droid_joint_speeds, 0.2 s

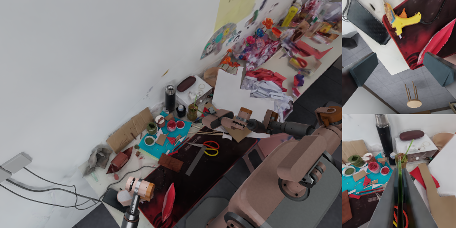R joints 135 -83 -129 -114 -5 112 46, 492 -209 210, 74 -15 -65, -21 -98 -1, 5. L joints -118 -68 127 -127 -45 130 -33, 383 356 168, 0 0 -100, -46 -89 0, 78. Camera 106 402 1299, 40 -36 -84, -67 -74 0

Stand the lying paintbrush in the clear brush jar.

[0.30, -0.32, 0.32, 0.48, 0.16, 0.40, -0.13, 1.00, 0.00, 0.00, 0.00, 0.00, 0.00, 0.00, 0.00, 0.00]
